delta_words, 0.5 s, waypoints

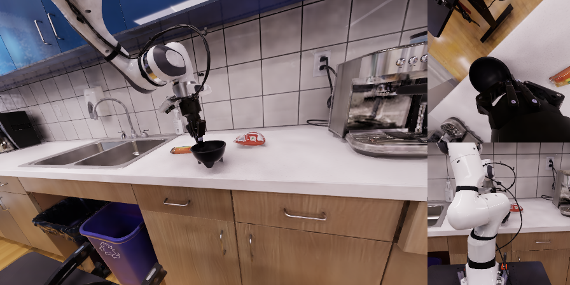R -73 164 526, 12 98 -17, -54 21 82, 7. Camera 245, -4 30 95, 99 13 0

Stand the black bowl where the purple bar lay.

R left 4 down 22 near 8 tipaway 0 close 7
